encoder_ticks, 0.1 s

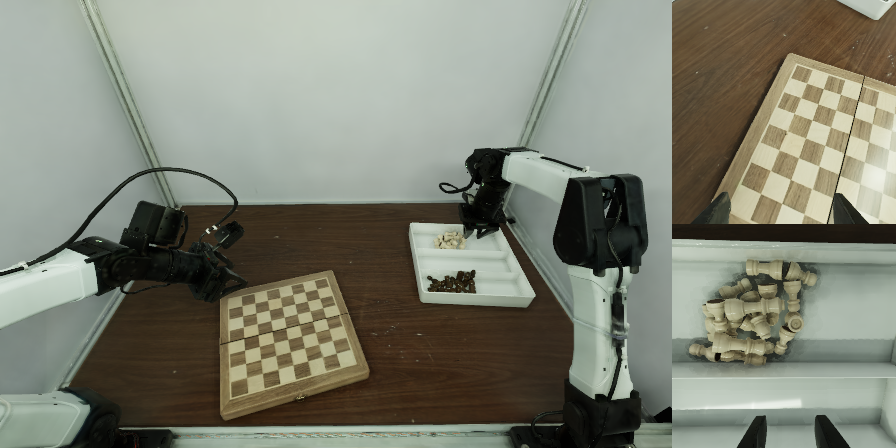R joints 6 124 110 -66 3 8, 463 -358 98, 18 -4 -98, -5 -100 3, 32. L joints -23 65 44 -25 22 20, 268 216 162, 44 -60 -67, -80 -61 1, 60. Camera -177 6 656, 78 0 -63, -1 -100 -1
2119,3464,3303,1301,2078,2143,32,1783,2789,2548,1764,2294,2280,60

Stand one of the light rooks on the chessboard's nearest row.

2099,3554,3454,1243,2053,2100,30,1783,2789,2548,1764,2294,2280,60
